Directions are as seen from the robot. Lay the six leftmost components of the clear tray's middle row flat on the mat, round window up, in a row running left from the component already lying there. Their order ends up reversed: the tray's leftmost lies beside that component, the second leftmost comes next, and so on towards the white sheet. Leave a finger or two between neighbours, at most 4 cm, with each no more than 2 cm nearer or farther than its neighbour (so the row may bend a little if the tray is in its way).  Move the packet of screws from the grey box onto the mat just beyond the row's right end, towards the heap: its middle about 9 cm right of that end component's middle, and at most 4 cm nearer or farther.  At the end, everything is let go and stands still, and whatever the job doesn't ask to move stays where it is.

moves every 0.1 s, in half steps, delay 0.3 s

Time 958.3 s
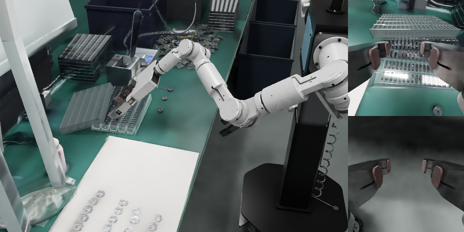C536 R576900771427567515519499598101e710772723 L437777644432572512513496599101e554727567 E500528

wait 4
L502500498
L504498497
L498494498
L492490502
L500484500502500510500
L506474497504500522500
L508490498503500514500
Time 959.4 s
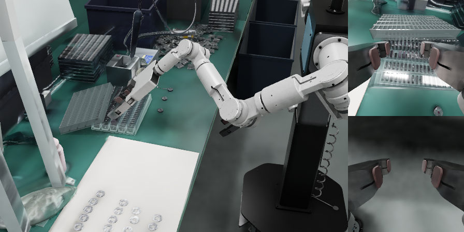C536 R576900771427567515519499598101e710772723 L436776643432572511513497599101e555729566 E500528

L502502500503500514500
L494492501505500524500
L500502500503500514500e526546489
L504510497e515522505
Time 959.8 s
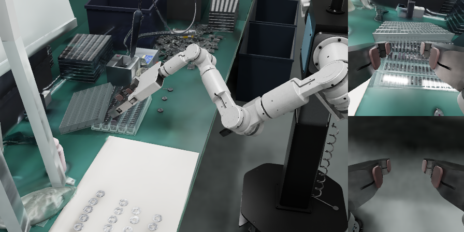C536 R576900771427567515520499598101e710772723 L435771643422562513513496599101e557735562 E500528

hold
hold
hold
L513498504499500494500
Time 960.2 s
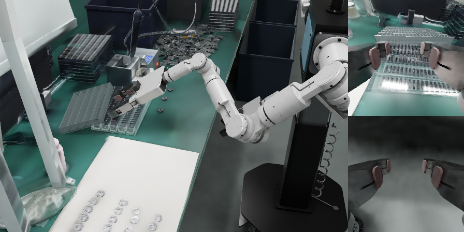C536 R576900771427567515519499598101e710772723 L436773643419558513513495599101e560740561 E500528

L522496510500498488500
L525492513502498487500
L521492512502498489500
L520494510502498487500
L524496509499498484500
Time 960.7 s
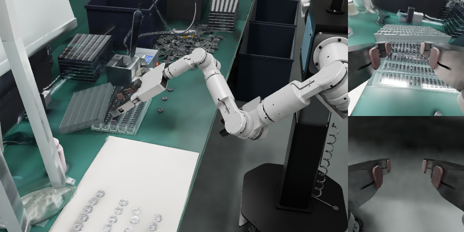C536 R576900771427567515519499598101e710772723 L440772646423562513512494599101e559737564 E500528

L525494513501498484500
L516494509500498490500
L511502502499498486500
L516512501500498478500e476436515
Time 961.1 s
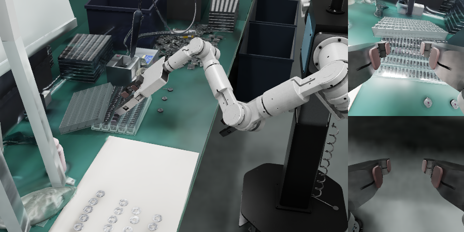C536 R576900771427567515519499598101e710772723 L445772647430571512509492599101e557731569 E500528

L510516500499498484500e478450502
L502512498499498494500
L499512496
L500510500
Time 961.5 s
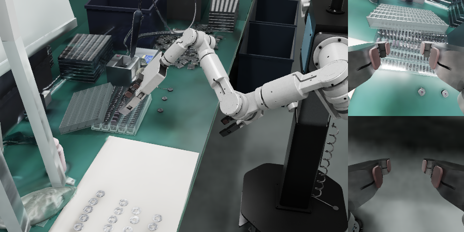C536 R576900771427567515520499598101e710772723 L448773648439579511508492599101e555724573 E500528

L500508500
L502508500e493496487
L506506501e493494487
L506500499
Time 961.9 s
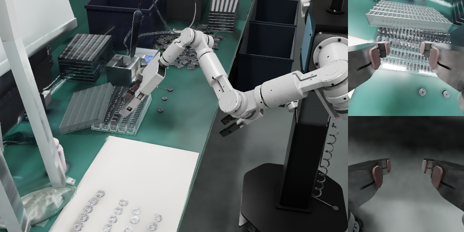C536 R576900771427567515520499598101e710772723 L448776648440579511507492599101e554722572 E500528

L508500500
L511500502
L511500504
L511500502
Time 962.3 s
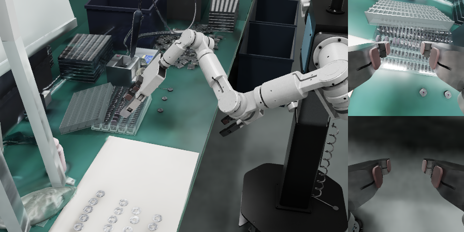C536 R576900771427567515520499598101e710772723 L449776648440579510507493599102e553722571 E500528

L509502502
L509502502
L509502502
L507502503
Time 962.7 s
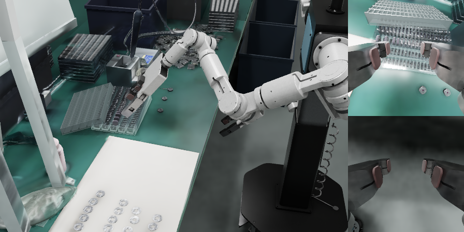C536 R576900771427567515520499598101e710772723 L450776648440579510507493600102e554723571 E500528

L502500502
L498498500
L496490499
L494482501
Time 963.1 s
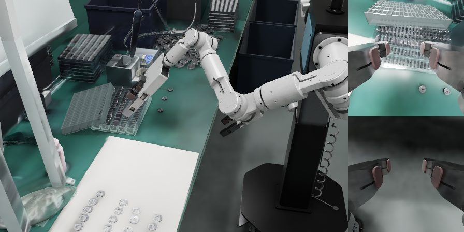C536 R576900771427567515520499598101e710772723 L451776648439579510507493600102e554723571 E500528

L489482494500502508500
L483482487499504516500
L485486485499504516500
L487486484499504516500
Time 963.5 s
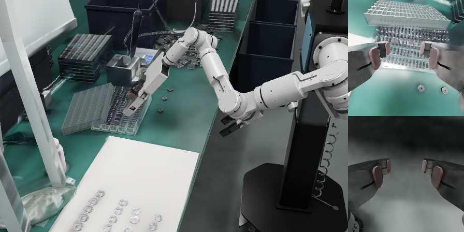C536 R576900771427567515520499598101e710772723 L450774649438578510508493599102e554724570 E500528

L492494489500502508500
L494502491501500504500
L490498490502500508500e516532497
L489500488500500508500e520538496
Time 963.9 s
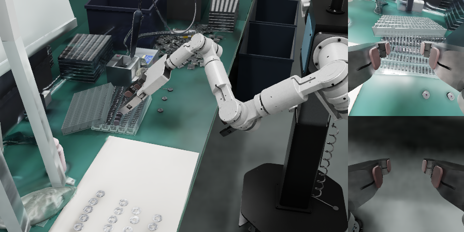C536 R576900771427567515520499598101e710772723 L447771645430571511511495599102e554729565 E500528

L494506491499500506500
L493502493501502506500
L495502493501502506500
L494502491e514524499
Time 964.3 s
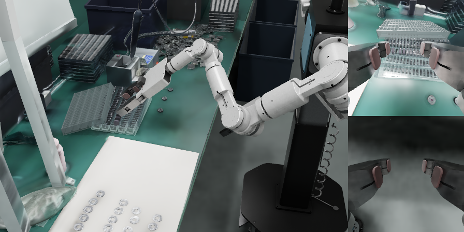C536 R576900771427567515520499598101e710772723 L445771644427567512511495599102e557734563 E500528

L495502495499500504500e515524505
L497502496
L497502495501502504500
L495500495
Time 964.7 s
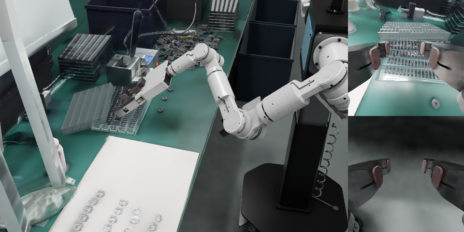C536 R576900771427567515520499598101e710772723 L443771642424564512512495599102e558738561 E500528

L496502493500500502500e513516504
L495500497e514518507
L498502498500500502500
L498502498
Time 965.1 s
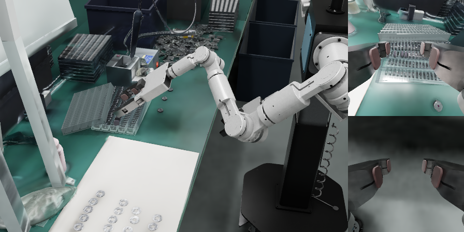C536 R576900771427567515520499598101e710772723 L442771641423562513513496599102e560740560 E500528

L497504496499500504500
L497502496
L498506498501500504500
L496502499e515518501
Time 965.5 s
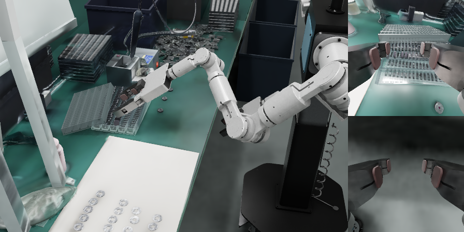C536 R576900771427567515520499598101e710772723 L442771641421560513513496599102e561743561 E500528

L498504498500500502500e515518503
L498506498501500504500
L498504498
hold
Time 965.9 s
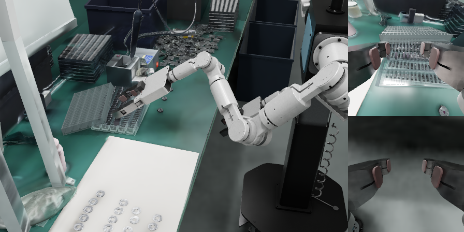C536 R576900771427567515520499598101e710772723 L441772640420558513513496599102e563745560 E500528

hold
hold
hold
L500502500
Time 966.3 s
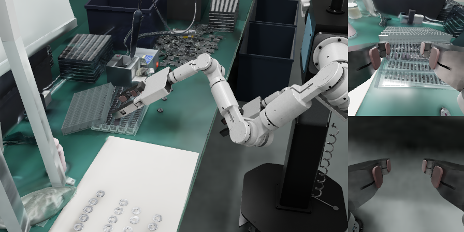C536 R576900771427567515520499598101e710772723 L441773641419557514514496599102e564747560 E500528

L500504500
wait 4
L498502500
L498506500
L500506500
L500504500
L500504500
L500506500
L500506500e509510506
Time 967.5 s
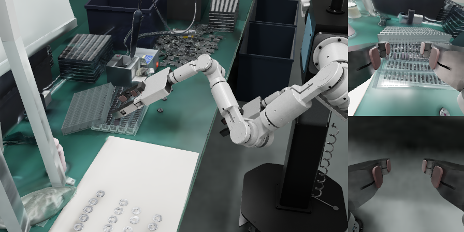C536 R576900771427567515520499598101e710772723 L441773641419557514514495599102e564747560 E500528

L500504500e509510506
L500506500
L498506500
L500506500
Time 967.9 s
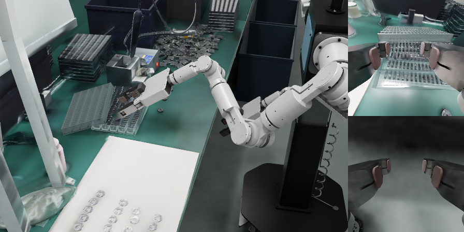C536 R576900771427567515520499598101e710772723 L441774641419557514514495599102e565748560 E500528

hold
L500504502
L500504502
hold
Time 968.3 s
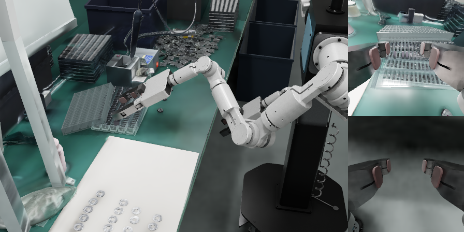C536 R576900771427567515520499598101e710772723 L441775641419557514514495599102e566749560 E500528

hold
hold
hold
L498502500
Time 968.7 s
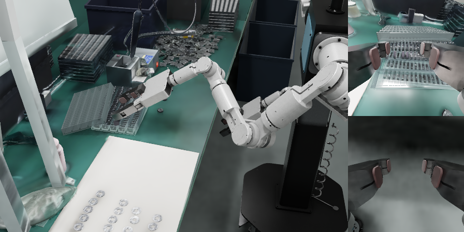C536 R576900771427567515520499598101e710772723 L440775641419556514514496599101e566749560 E500528

L498504500
L498502500
L496500501
L496502501
L496502501
hold
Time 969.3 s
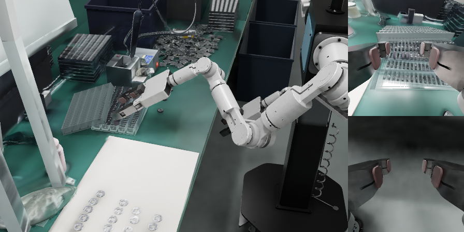C536 R576900771427567515520499598101e710772723 L440775641418556514514496599101e566749560 E500528

L496500501
L496502501
L496502501
hold
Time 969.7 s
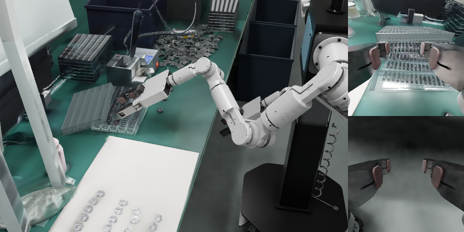C536 R576900771427567515520499598101e710772723 L439776641418556514514496599101e566748560 E500528

L498502500
hold
hold
L500500500
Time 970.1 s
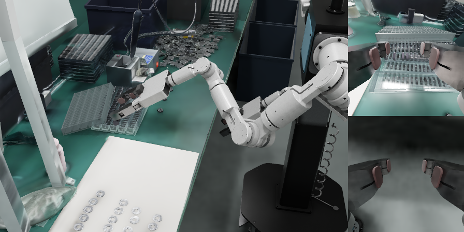C536 R576900771427567515520499598101e710772723 L439776641418556514514496599101e566748560 E500528

L504498499
hold
hold
L498502500
L496504501
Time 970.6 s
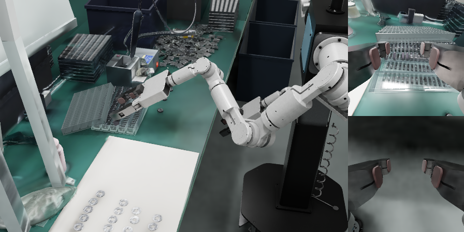C536 R576900771427567515519499598101e710772723 L439776641418556514514496599101e566748560 E500528

L496502503
hold
hold
L502498500
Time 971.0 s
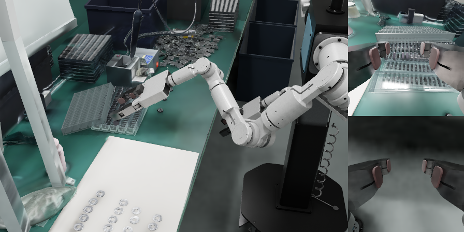C536 R576900771427567515519499598101e710772723 L439776641418556514514496599101e566748560 E500528

L504498499
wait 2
L498502500
L496502501
hold
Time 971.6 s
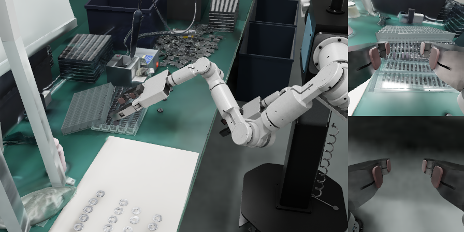C536 R576900771427567515519499598101e710772723 L439776641418556514514496599102e566748560 E500528

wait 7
L502500500
L498494498
L494490501
L494486501
L492486502
L494484501
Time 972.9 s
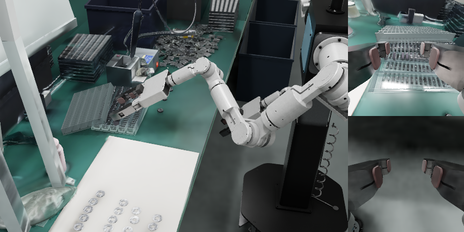C536 R576900771427567515519499598101e710772723 L438776641419557514514495599101e565748561 E500528

L496482501
L500490500
L504496499
L506498499
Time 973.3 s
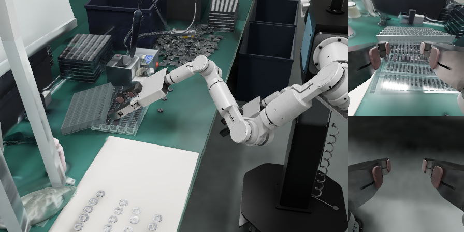C536 R576900771427567515519499598101e710772723 L437773641419557514513495599101e565746561 E500528

L506498499
L504496499
L504498499
L506498499
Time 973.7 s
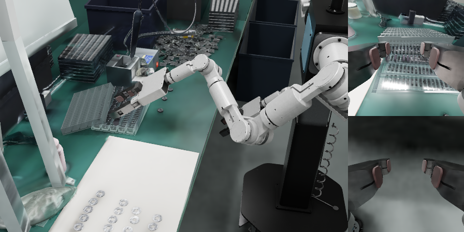C536 R576900771427567515519499598101e710772723 L438773640419557513513495599101e564746561 E500528

L506498501
L504500499
L504500499
L506500499
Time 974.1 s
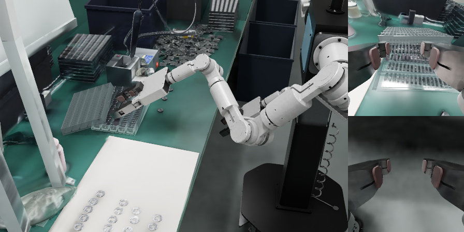C536 R576900771427567515519499598101e710772723 L439773640419557514513495599101e565747561 E500528

L506500499
L504500499
hold
hold
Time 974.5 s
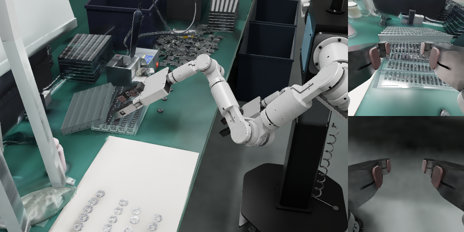C536 R576900771427567515519499598101e710772723 L440773640419557514513495599101e565747561 E500528

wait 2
L500502500
L498506502
L498506502
hold
L500502500
L500504500
L500506500
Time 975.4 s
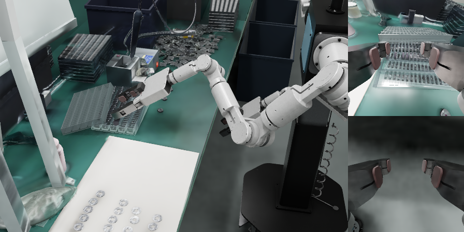C536 R576900771427567515519499598101e710772723 L440773640419557514514495599101e565748561 E500528

L500506500
L500504500
L500504500
L500506500
L500504500
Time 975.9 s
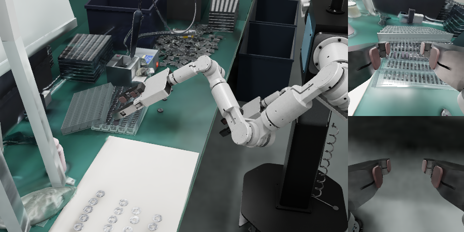C536 R576900771427567515519499598101e710772723 L440774641419557514514495599101e566748561 E500528

L500504500
L500504500
hold
hold
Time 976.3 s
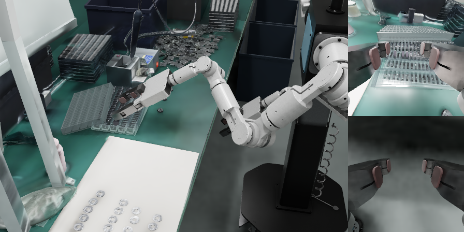C536 R576900771427567515519499598101e710772723 L440775641419557514514495599101e566748560 E500528

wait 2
L498502500500500498500
L496504501499500494500
L496500501500500492500
L496498501501500494500
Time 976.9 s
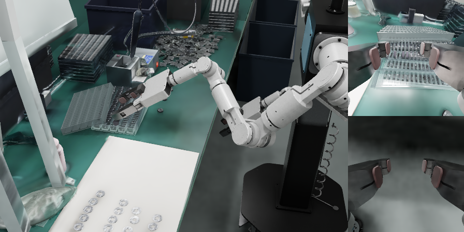C536 R576900771427567515519499598101e710772723 L440775641419557514514496599101e565748561 E500528

L494500501499500494500
L494500501498500492500
L496498501498500492500
L496498503499500494500
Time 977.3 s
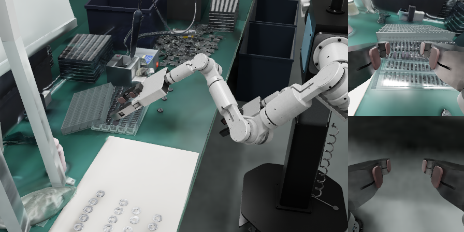C536 R576900771427567515519499598101e710772723 L439775641422561514514496599101e564745562 E500528

L494500503e483478495
L496502501e486482491
L495500497
L496502501
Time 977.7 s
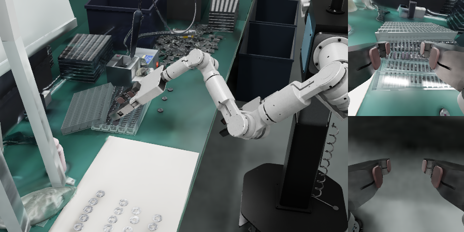C536 R576900771427567515519499598101e710772723 L438775641424564513514496599102e561741564 E500528

hold
hold
L502500500
L504498499
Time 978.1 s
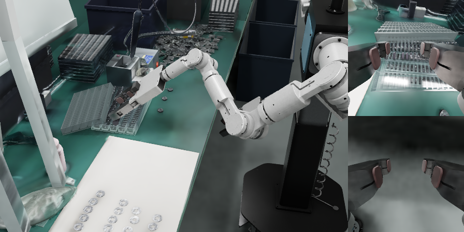C536 R576900771427567515519499598101e710772723 L437776641424564513514496599101e560740563 E500528

hold
hold
L500502500
L498504500
hold
hold
L500498500
L502498500
hold
hold
L500502500
L498502500
Le493492497
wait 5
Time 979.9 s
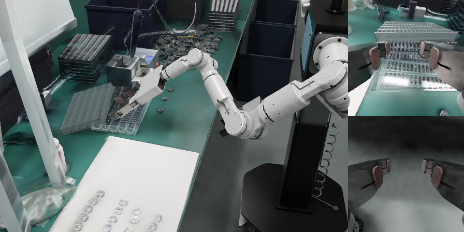C536 R576900771427567515519499598101e710772723 L438776641424564513514496599102e559738563 E500528

L500500498499500494500
L500498498498500488500
L498494500498498492500
L498496502
L498500500
L496502501
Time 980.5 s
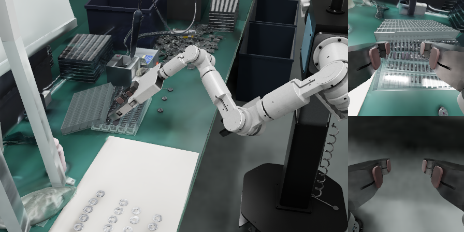C536 R576900771427567515519499598101e710772723 L437776641428568512513496599101e558736564 E500528

hold
Le496496489
L502498500499502496500e489482496
L502496498498500490500
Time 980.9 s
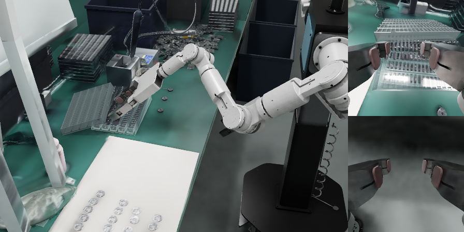C536 R576900771427567515519499598101e710772723 L437776641428568512513496599102e557734565 E500528

L500496498499500494500
L498496500
L498502500
L496502501
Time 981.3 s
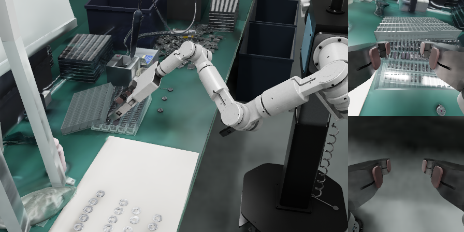C536 R576900771427567515519499598101e710772723 L437776641431572512513496599102e556731565 E500528

hold
hold
L502498500500500498500
L502498500
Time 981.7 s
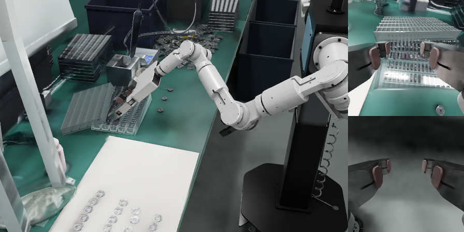C536 R576900771427567515519499598101e710772723 L437776641431571512513496599101e555730566 E500528

Le492488491
Le492490491
hold
L498502500
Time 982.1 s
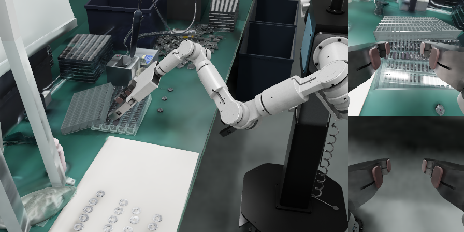C536 R576900771427567515519499598101e710772723 L437776641432572512513496599101e555730565 E500528

hold
hold
hold
hold
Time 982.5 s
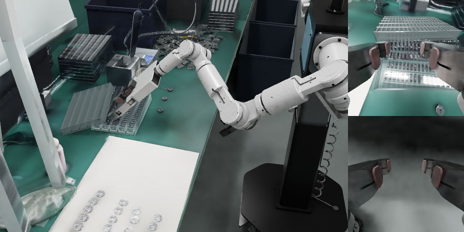C536 R576900771427567515519499598101e710772723 L437776641431572512513496599102e555729565 E500528

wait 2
L504500499
L506498499
L500494502
L494492503
L500482502502500510500
L506474499504500522500
L508490500503500516500
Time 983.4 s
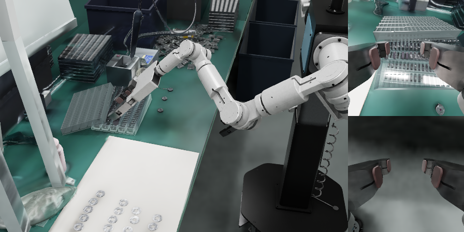C536 R576900771427567515519499598101e710772723 L437776641432572512513497599101e555731564 E500528

L502500502503500516500
L494494501505500524500
L500502502502502512500
L504508499e511514504
